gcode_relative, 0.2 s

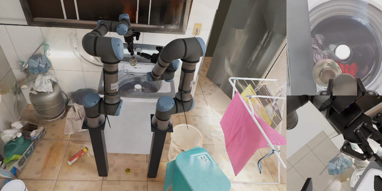R 399 -57 1195, 42 91 -2, 71 -34 -61, 87. L 523 -2 1128, -1 -23 -97, -99 12 -1, 35. Camera -937 -41 1996, 73 -4 -68, 0 -100 6

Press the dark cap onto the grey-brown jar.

T1 G91 G1 X0.0 Y0.0 Z0.0 A0.0 B0.0 C0.0 S87.5
T2 G91 G1 X2.5 Y-0.6 Z2.6 A0.3 B-0.8 C-0.4 S0.0
